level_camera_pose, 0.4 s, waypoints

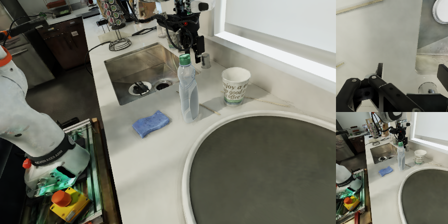R 47 314 639, 1 100 -2, -41 2 91, 79. Camera 415, -12 67 73, 98 18 0
R512578410501600498459502591079

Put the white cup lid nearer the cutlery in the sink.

R517570393500600499459501591085
